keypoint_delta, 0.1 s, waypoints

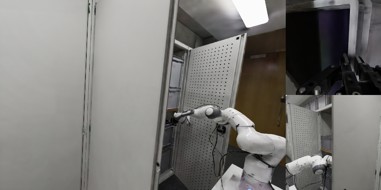R 439 506 1440, -42 69 59, 40 72 -56, 13. Camera 832, 1 9 100, 100 -9 0

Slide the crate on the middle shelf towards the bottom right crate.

R550489461505512491495492505
